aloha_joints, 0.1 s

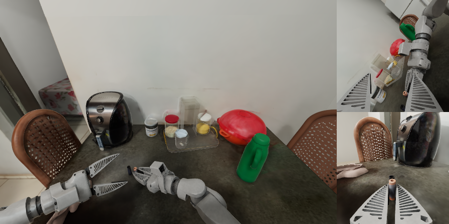R joints -75 -10 -31 -93 -2 -10 27, 330 191 50, 50 81 -31, 85 -53 -1, 17. L joints 105 83 14 -88 13 -58 28, 249 224 182, 60 -79 -11, -54 -30 -79, 104. Base. Camera -117 26 662, 87 0 -50, 0 -100 -1
[1.837, 1.448, 0.246, -1.535, 0.222, -1.009, 0.482, 0.87, -1.316, -0.168, -0.544, -1.623, -0.043, -0.172, 0.473, 0.14, 0.000, 0.000, 0.000]

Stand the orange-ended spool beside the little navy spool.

[2.156, 1.525, -0.013, -1.606, 0.069, -0.959, 0.459, 0.87, -1.303, -0.156, -0.549, -1.584, -0.044, -0.148, 0.469, 0.02, 0.000, 0.000, 0.000]
